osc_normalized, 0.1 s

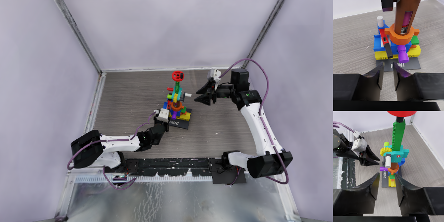R 267 -122 328, 24 94 -25, 97 -25 1, 39. L 245 37 141, 92 -32 -24, -33 -95 -1, 24. Camera -164 11 956, 49 2 -87, -1 -100 -3

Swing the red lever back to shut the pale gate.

[0.000, 0.000, 0.000, 0.000, 0.000, 0.000, 0.11, 0.023, -0.009, -0.007, 0.000, 0.000, 0.000, 0.47]
